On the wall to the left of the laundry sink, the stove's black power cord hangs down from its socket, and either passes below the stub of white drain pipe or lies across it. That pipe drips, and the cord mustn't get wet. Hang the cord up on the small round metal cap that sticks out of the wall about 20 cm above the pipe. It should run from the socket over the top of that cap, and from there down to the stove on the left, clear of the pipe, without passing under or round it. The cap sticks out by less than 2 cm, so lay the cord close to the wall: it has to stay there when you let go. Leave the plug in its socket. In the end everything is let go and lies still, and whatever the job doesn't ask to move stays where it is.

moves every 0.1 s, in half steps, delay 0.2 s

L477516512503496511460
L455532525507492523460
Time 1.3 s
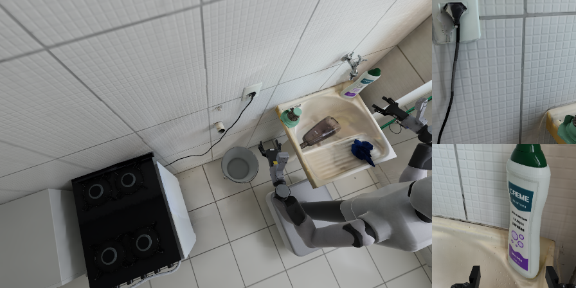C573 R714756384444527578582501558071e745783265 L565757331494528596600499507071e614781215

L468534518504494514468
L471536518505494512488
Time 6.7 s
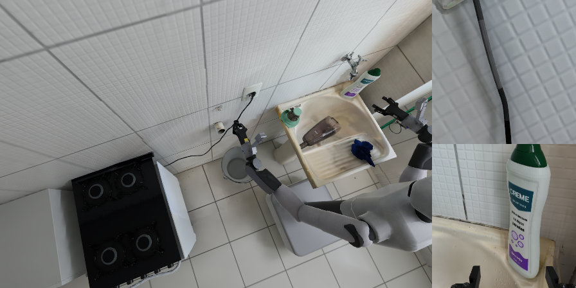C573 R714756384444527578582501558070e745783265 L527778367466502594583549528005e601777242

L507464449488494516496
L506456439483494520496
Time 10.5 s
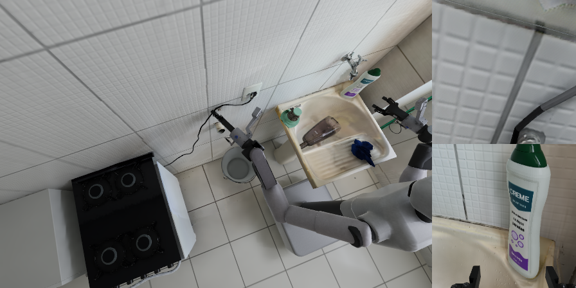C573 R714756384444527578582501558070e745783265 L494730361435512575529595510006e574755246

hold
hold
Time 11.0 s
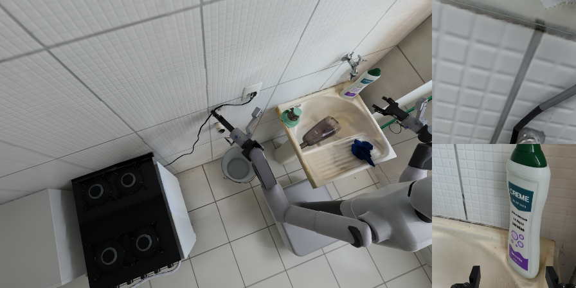C573 R714756384444527578582501558070e745783265 L493730361434513574529595510013e574755246

L507492504502502501506
L507494504
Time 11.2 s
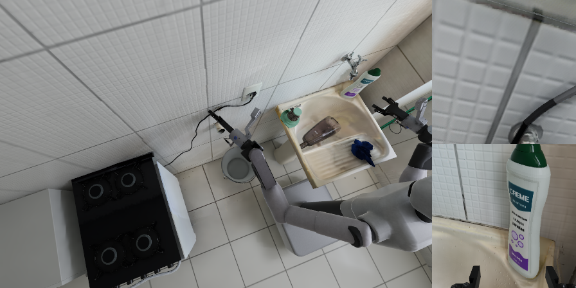C573 R714756384444527578582501558070e745783265 L493731360434513574529595510036e574755246

L505494503
L503496502
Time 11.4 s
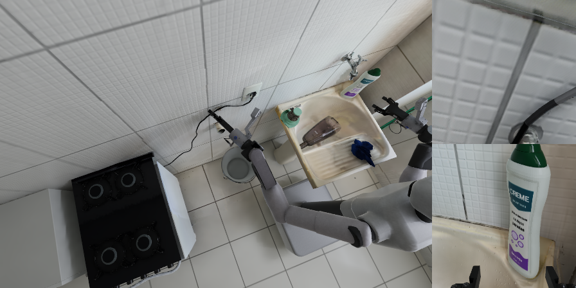C573 R714756384444527578582501558070e745783265 L493730360434513574529595510036e574755246

L514494488
L528494472
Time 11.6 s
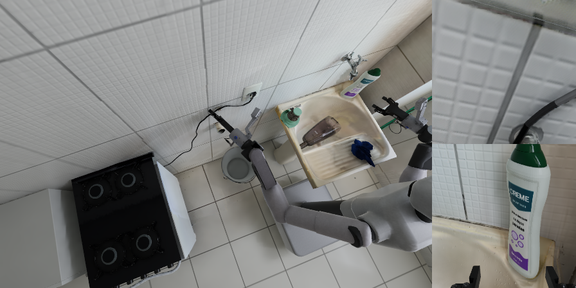C573 R714756384444527578582501558070e745783265 L493730361434512574529595510036e574755246

L538496455
L541496450
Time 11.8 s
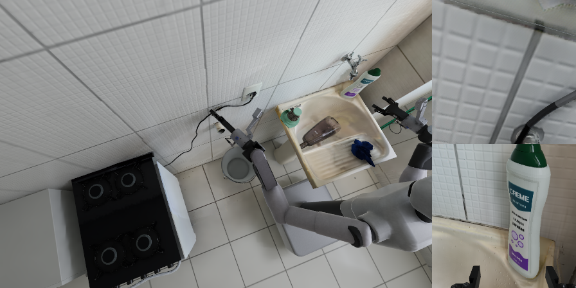C573 R714756384444527578582501558070e745783265 L497729357435512575529595510036e574757242

L539496453
L523498472
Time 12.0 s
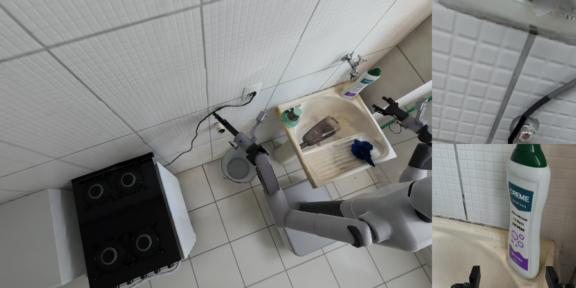C573 R714756384444527578582501558070e745783265 L501728352435512575529595510036e575759237

L519500476
L520500474
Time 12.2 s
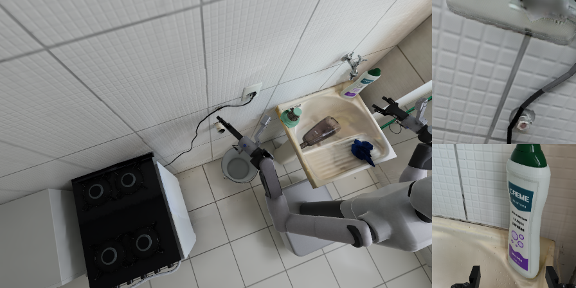C573 R714756384444527578582501558070e745783265 L503728350435512575529595510036e575760235

L519500476
L516500481
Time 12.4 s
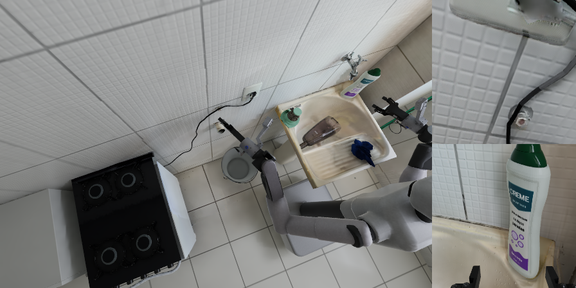C573 R714756384444527578582501558070e745783265 L505727347435512575529595510036e575761232

L512500484
L510500487
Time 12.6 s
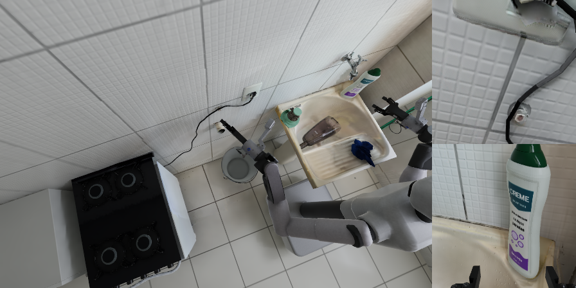C573 R714756384444527578582501558070e745783265 L507727345435512575529595510036e576761230

L507500488
L507500488
